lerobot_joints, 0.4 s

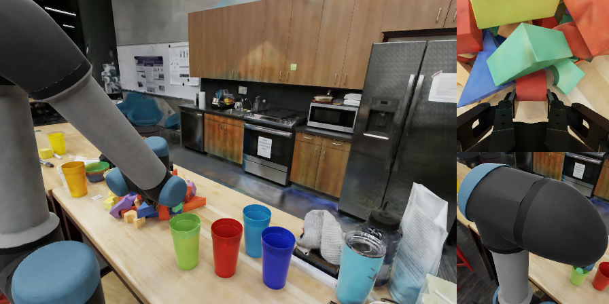R joints -185 -86 142 -161 -76 -42, 419 158 74, 27 22 -94, 63 -77 0, 33. Camera -145 -393 562, 84 42 -33, 46 -89 2
{"j1.pos": -185.0, "j2.pos": -86.4, "j3.pos": 142.4, "j4.pos": -160.6, "j5.pos": -75.9, "j6.pos": -42.4, "grip.pos": 39}

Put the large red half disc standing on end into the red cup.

{"j1.pos": -187.2, "j2.pos": -90.0, "j3.pos": 144.1, "j4.pos": -158.3, "j5.pos": -75.4, "j6.pos": -44.6, "grip.pos": 0}
